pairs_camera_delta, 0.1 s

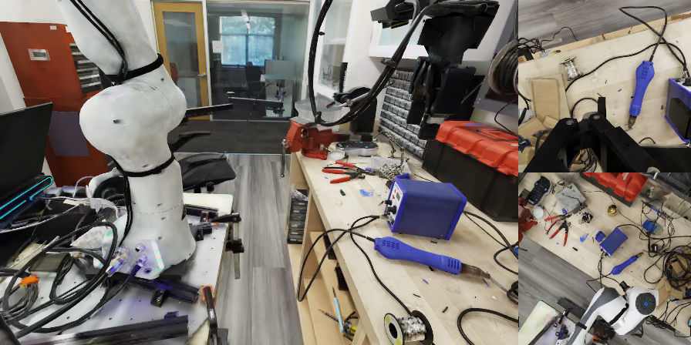R 256 -72 399, 0 87 50, 25 -48 84, 66. Camera 465, 3 -90 -44

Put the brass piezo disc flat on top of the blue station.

position x=+6 y=+20 z=+77 rotation rx=-0.4 ry=-1.3 rz=-0.9 grip=-20
